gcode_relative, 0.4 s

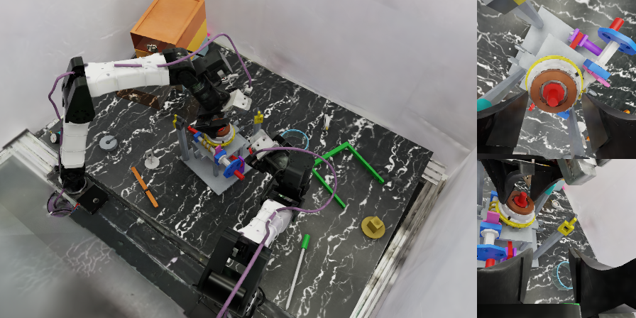R 350 -119 230, 39 92 -9, 81 -29 51, 50. L 355 32 174, 19 -46 -87, -92 -40 2, 74. Camera -167 -423 1105, 42 31 -85, 60 -80 1

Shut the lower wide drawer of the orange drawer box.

T1 G91 G1 X0.0 Y0.0 Z0.0 A0.0 B0.0 C0.0 S49.9
T2 G91 G1 X-1.2 Y4.2 Z27.2 A0.0 B0.0 C0.0 S74.1
